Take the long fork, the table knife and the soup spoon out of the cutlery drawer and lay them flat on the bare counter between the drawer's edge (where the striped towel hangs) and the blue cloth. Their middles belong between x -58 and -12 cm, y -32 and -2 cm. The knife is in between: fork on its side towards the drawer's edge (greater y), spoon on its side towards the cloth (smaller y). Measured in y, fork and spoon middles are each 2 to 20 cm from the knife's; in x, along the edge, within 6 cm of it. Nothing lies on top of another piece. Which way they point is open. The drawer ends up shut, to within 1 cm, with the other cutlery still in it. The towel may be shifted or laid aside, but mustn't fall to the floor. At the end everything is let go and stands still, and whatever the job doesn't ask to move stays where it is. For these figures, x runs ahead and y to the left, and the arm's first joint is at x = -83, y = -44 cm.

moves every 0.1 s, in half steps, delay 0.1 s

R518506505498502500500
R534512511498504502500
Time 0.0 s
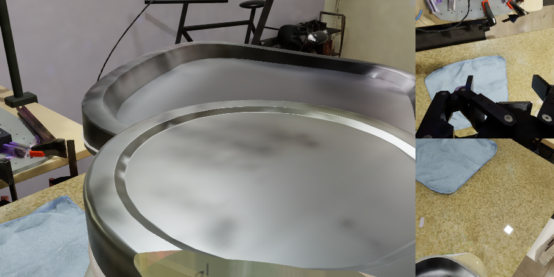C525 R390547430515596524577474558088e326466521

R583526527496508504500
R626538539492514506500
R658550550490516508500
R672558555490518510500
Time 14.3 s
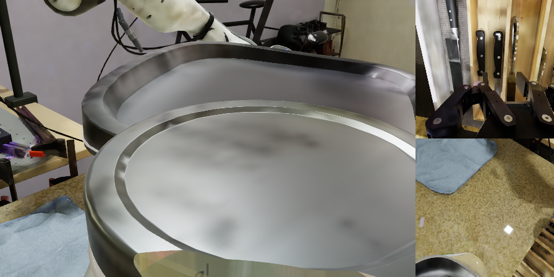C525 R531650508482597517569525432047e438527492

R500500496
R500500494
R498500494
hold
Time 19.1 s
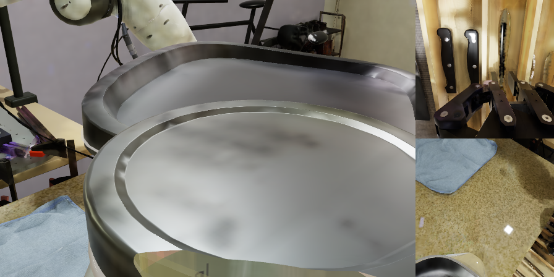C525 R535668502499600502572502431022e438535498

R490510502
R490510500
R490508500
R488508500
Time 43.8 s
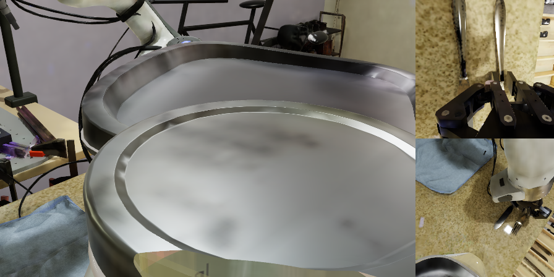C525 R509633468517595527566469568018e413494452

R498442488498512500500
R504434492498524502500
R530452511498550504500
R553472532498572504500
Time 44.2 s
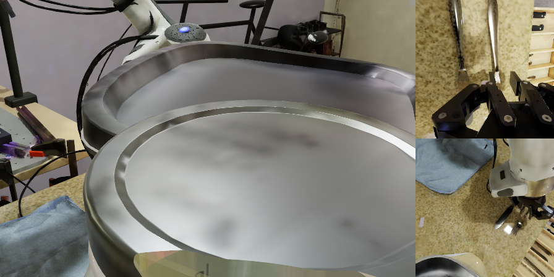C525 R511626466519595524571470564028e411490455

R580494549496592502500
R598506558494604500500
R613508559492610498500
R620508553492612498500
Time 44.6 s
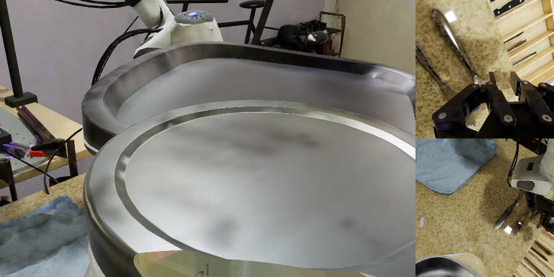C525 R520624473525596511593473526028e417488470

R626512547492614498500
R630524543492614498500
R617570521492602500500
R608610506492592500500
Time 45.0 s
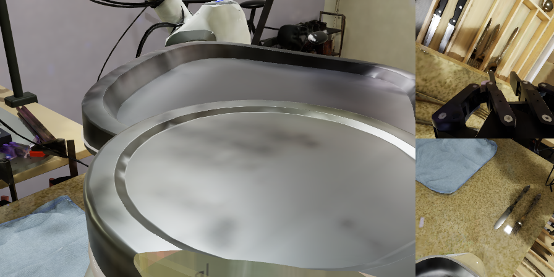C525 R535622482526596492592473471028e425493494

R589648482494572500500
R575670467494556500500
R559654466496538500500
R549626474496526500500
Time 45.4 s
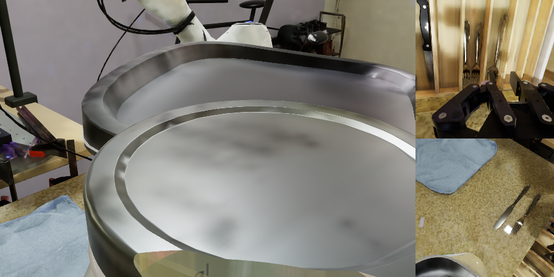C525 R543635482521596481576472441028e433510505

R540582490498514500500e520614503
R532546503502506500500
R522524509
R514516511
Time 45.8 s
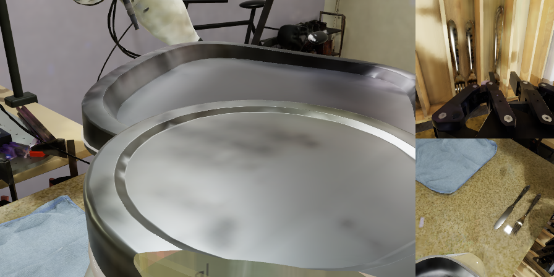C525 R548649477519595476568470433028e436526505

R508516512
R504520510
R504520508
R504516506
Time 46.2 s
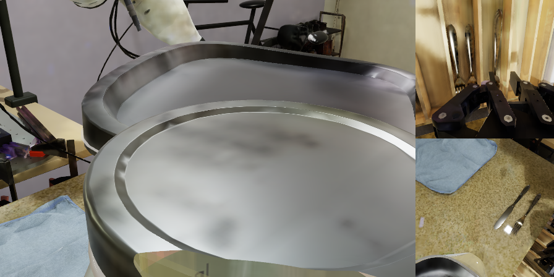C525 R549649478518596477567471432028e437527505

R504508502
hold
R502496498
R500494498
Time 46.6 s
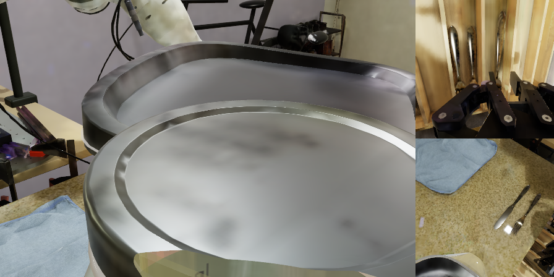C525 R550651478518596477569471433028e437530505

R498496500
R496498500
R496498500
R496498500
R496498500
R496498500
R496498500
R500512494502500500489
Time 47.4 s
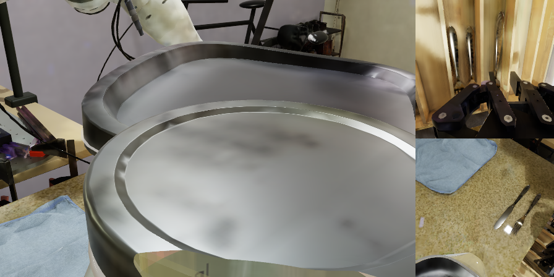C525 R550651478519596477569471434028e437530505

R502526488502500498489
R509554476504500498492
R515580465506498496500
R523586467506498494500
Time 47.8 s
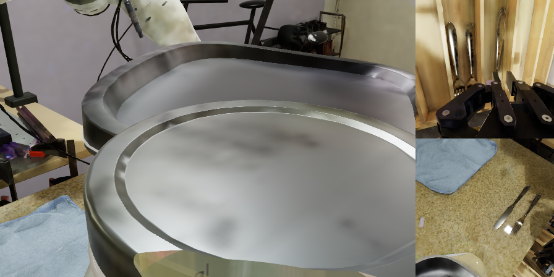C525 R549654476518596477569472433017e437532504

R529582473504498492500
R533564483504498492500
R538546490504498492500
R534534499504498492500
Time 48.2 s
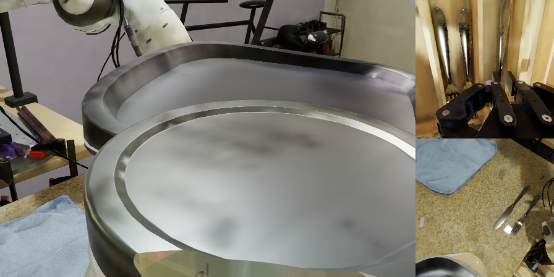C525 R549664471517596478569472433017e438541500

R526530503504498494500
R514528505
R506528504
R506522502
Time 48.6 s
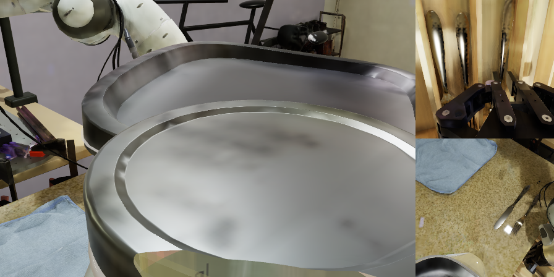C525 R551667471519596479569472433017e437547498

R508516502
R512510504502500494500
R512508504502500494500
R512508504502500494500
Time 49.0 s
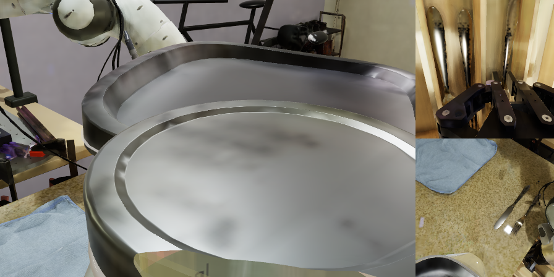C525 R550669471518596479569472433017e437548498

R512508504502500494500
R512508502502500494500
R510508500
R506506500
R502506500
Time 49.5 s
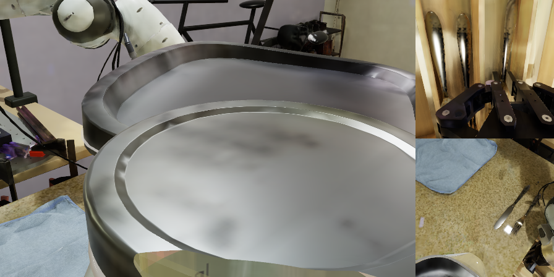C525 R551669472520596479569471433017e437549498

R500506500
R500506498
R500506498
R498506496
R498506496
R498506496
R498506496
R498506496
R496506496500500500483
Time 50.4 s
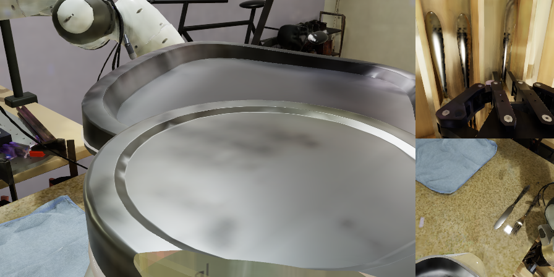C525 R552669472521596480569471433017e437549497

R496506494500500500483
R496506494500500500486
R494498498500500502491e502492500
R490486502500500502491
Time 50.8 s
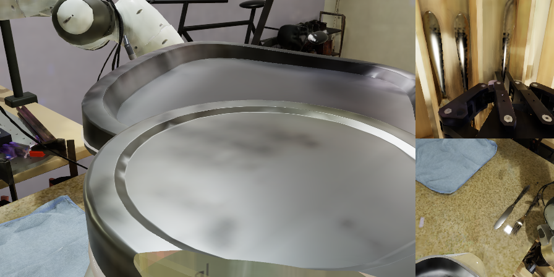C525 R552669472522596480568470433010e437549497

R488476504500500502491
R482450511
R477424517
R475400531
R476382545498500506491
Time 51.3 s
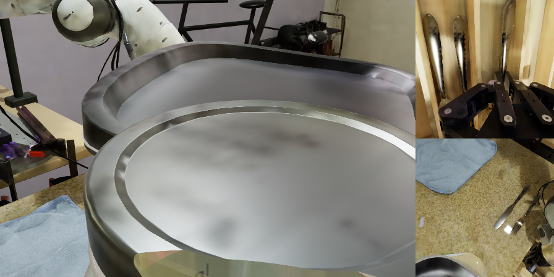C525 R553667472524595480568469433010e437547498

R495394568498500508491
R513416584498500510491
R513444574496502510491
R516464555496504510491
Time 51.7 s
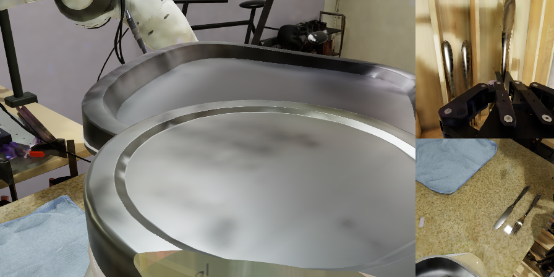C525 R557655482524595482568470433010e438538502

R509476526494504508491
R504484504492502506491
R500488494492502504491
R496490492492502504491
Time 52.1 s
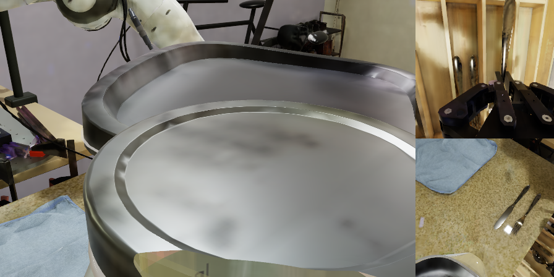C525 R559652488523596483568472433010e437540504

R494486494492502504491
R494484494494502504491
R494482496494502504491
R494486500496500504491
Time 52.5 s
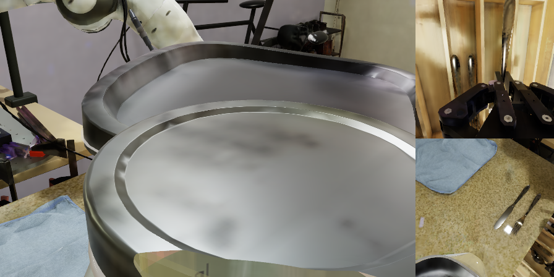C525 R559652487522596481568471433010e437541504

R494490502
R494492502
R494494500
R496496498
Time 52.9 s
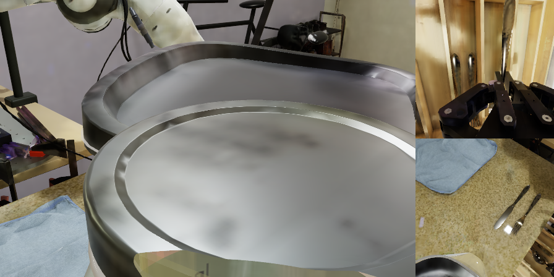C525 R559651487521596480569471433010e437540504

R496498498
R494500498
R494500498
R496500498
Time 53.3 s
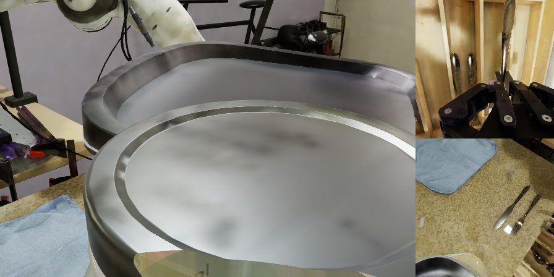C525 R559651487521596480568471433010e437540504

hold
hold
hold
hold
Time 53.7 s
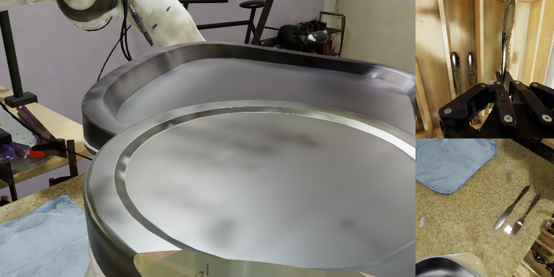C525 R558651487520596479568471433010e437539504

R500502504
R500502504
R498490504500492500491
R498476506500486500491
R492440508500468500491
R486406509500452502491
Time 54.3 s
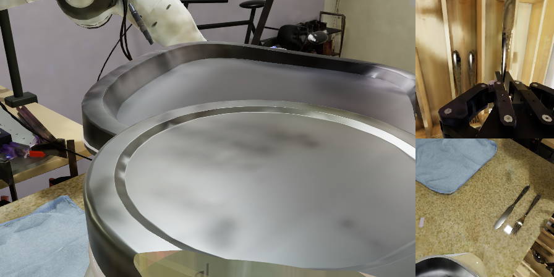C525 R558649487521596480571471436010e437536504

R472368509500434504491
R460342508502422506491
R425360483504416508491
R394390458504414508491
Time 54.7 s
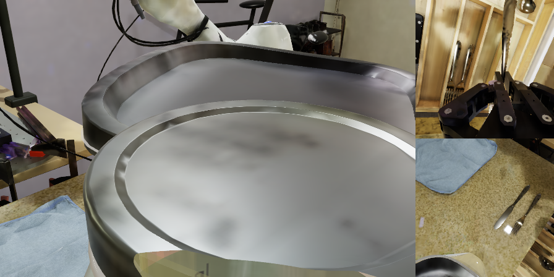C525 R558632489525596486588472462010e435519503

R357438424502416508491
R334474401500418506491
R321494389500420504491
R319498383500420502491
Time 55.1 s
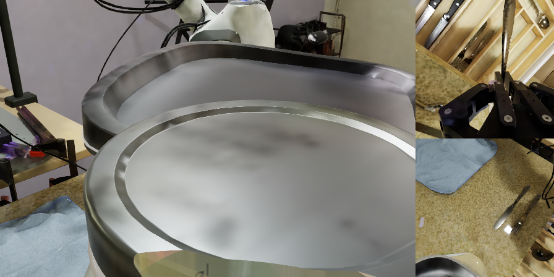C525 R541622480524597499597476503009e427497490

R323494381500420502491
R329490379500422502491
R335488379500424500491
R341488380500426500491
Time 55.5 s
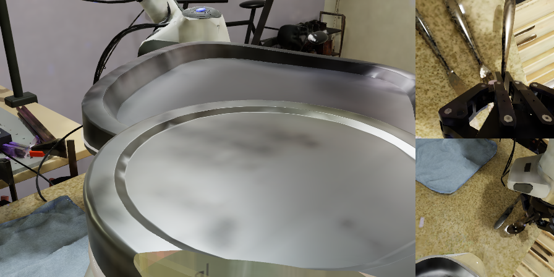C525 R517624467519598508590479538009e417486474

R361504392498438498491e425464427
R382516403498448500491e443480440
R421532427500468500491
R456540448500484498491
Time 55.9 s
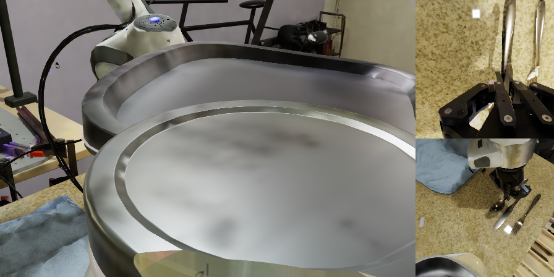C525 R492625451514598514569480570009e405480461

R485536465500494498491
R507532472
R517530471
R521528469500506494491
